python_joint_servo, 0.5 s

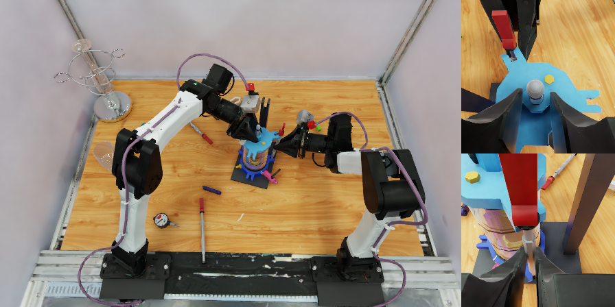R joints 5 101 43 38 -70 -20, 359 -118 120, 24 96 -12, 97 -24 -2, 10. L joints -29 121 109 -51 64 60, 346 -47 197, -26 -89 -38, -96 27 1, 26. Camera -163 7 962, 50 3 -86, 2 -100 -2
right.servo_j([0.083, 1.768, 0.742, 0.656, -1.228, -0.343])
right.gripper.move(0.010)
left.servo_j([-0.512, 2.105, 1.906, -0.892, 1.111, 1.047])
left.gripper.move(0.026)

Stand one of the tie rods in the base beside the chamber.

right.servo_j([0.113, 1.739, 0.801, 0.432, -1.183, -0.457])
right.gripper.move(0.000)
left.gripper.move(0.000)
